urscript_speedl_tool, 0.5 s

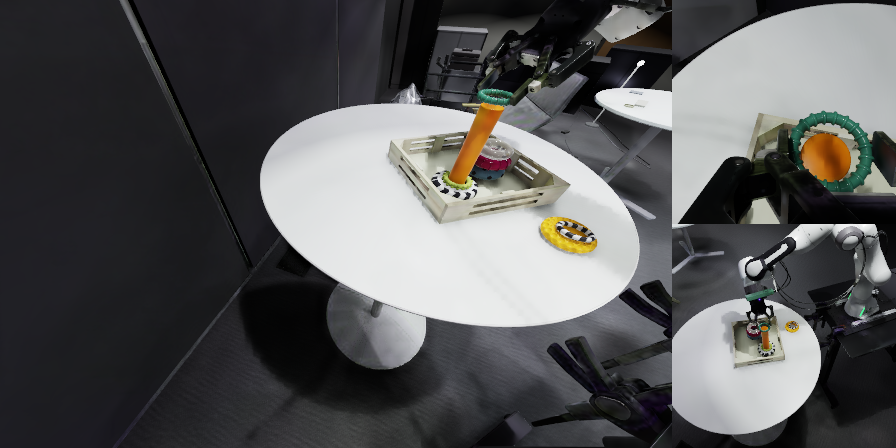R 285 131 449, -64 71 -30, -42 1 91, 64. Camera 350, 1 72 69, 100 -1 0

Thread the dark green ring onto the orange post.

speedl(in_tool([-0.020, 0.001, 0.018, 0.00, 0.00, 0.00]), a=5)
rq_move(187)
